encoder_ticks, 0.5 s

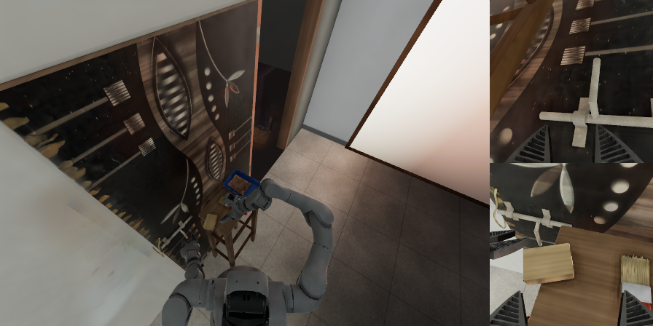R joints 32 -29 -62 -112 136 -78 -48, 398 131 -127, 16 53 -84, 95 -31 -1, 100. L joints 114 8 -7 -161 134 -25 -50, 314 365 -323, 71 39 -59, -60 78 -20, 46. Camera -61 13 906, 62 2 -78, 4 -100 1
2412,1717,1342,773,3596,1163,1504,100,3341,2142,1972,213,3578,1764,1480,46

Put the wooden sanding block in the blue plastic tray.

2435,1870,1256,870,3422,1168,1645,105,3172,2127,2097,387,3702,1727,1335,47
